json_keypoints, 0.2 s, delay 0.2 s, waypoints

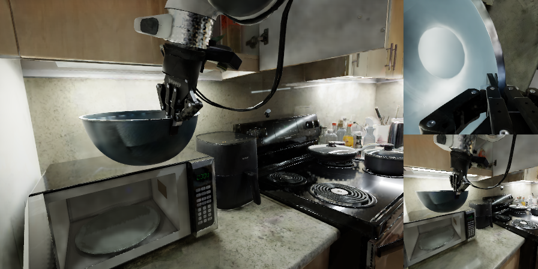R 543 289 407, 39 4 -92, -92 -11 -39, 6. Camera 163 485 455, 80 -58 -15, -59 -81 -5
{"arm": {"points": [497.1, 284.5, 518.1, 555.0, 290.4, 412.4, 531.6, 287.7, 402.5]}}

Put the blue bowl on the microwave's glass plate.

{"arm": {"points": [437.5, 273.9, 516.0, 491.6, 279.8, 408.5, 472.7, 277.7, 400.9]}}
